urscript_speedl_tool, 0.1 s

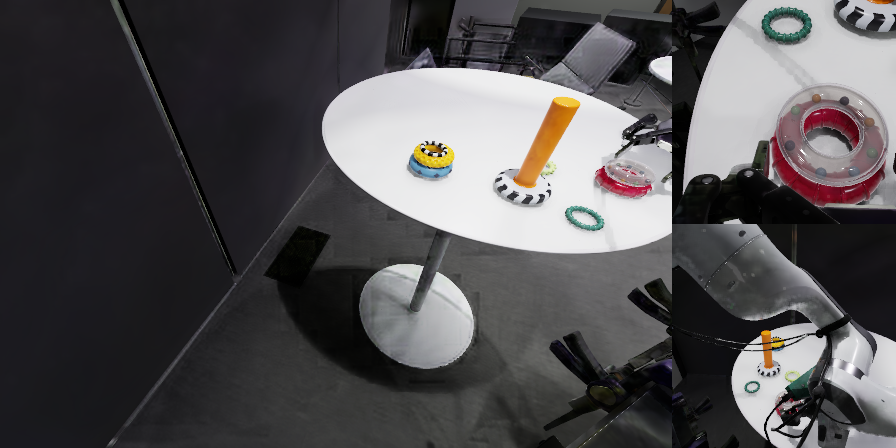R 625 361 507, -70 63 -33, -43 0 90, 88. Camera 403, 0 72 69, 100 0 0

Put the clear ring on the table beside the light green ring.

speedl(in_tool([0.018, -0.001, 0.022, 0.00, 0.00, 0.00]), a=5)
rq_move(0)
